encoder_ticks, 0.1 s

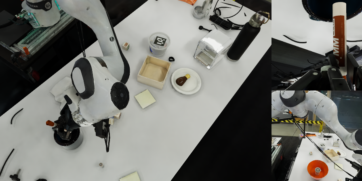R joints -1 57 -37 -70 -9 100 119, 530 -415 191, -58 -40 -71, 58 -82 -1, 17. Camera 886 -445 903, -26 38 -89, 82 57 1
2038,2700,1628,1247,1949,3187,3406,17

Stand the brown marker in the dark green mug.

2035,2708,1631,1244,1949,3198,3410,0
